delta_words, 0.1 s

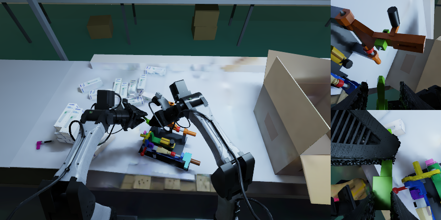R -59 599 408, -76 65 6, 51 54 67, 17. L -100 599 439, 72 56 41, 44 -83 35, 34. Camera 872, -1 78 62, 100 1 0

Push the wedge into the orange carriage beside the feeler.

R close 17 L down 2 tipaway 0 close 1
